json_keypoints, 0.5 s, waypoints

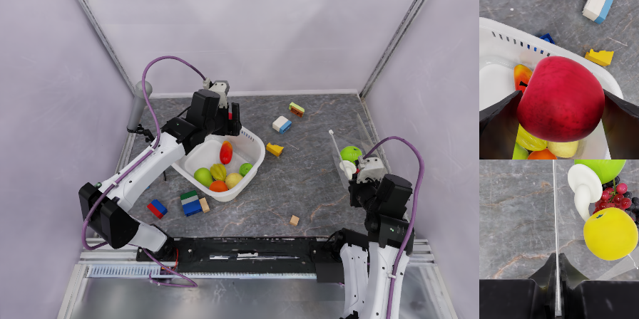R 177 -327 158, 81 0 -58, 8 -99 11, 2. L 372 75 249, 75 -35 -56, -30 -94 19, 74. Camera -112 15 853, 50 3 -87, 1 -100 -3
{"right": {"points": [79.5, -326.4, 228.0, 176.0, -315.6, 156.7, 177.8, -337.6, 159.2]}, "left": {"points": [282.4, 116.9, 316.8, 358.4, 30.6, 258.4, 386.3, 118.7, 240.4]}}

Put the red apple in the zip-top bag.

{"right": {"points": [78.8, -315.2, 223.1, 176.0, -308.8, 152.2, 177.7, -328.5, 155.6]}, "left": {"points": [289.5, 60.0, 306.7, 346.7, -35.9, 255.2, 379.6, 5.0, 243.6]}}
